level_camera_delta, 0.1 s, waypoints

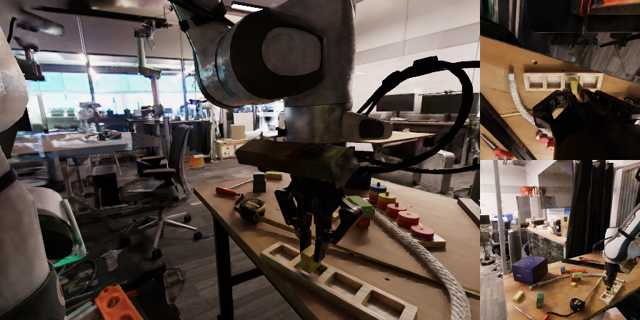R 106 214 329, 0 100 0, -67 -1 74, 15. Camera 258, -1 21 98, 100 3 0

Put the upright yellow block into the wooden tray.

R498504500500499499485
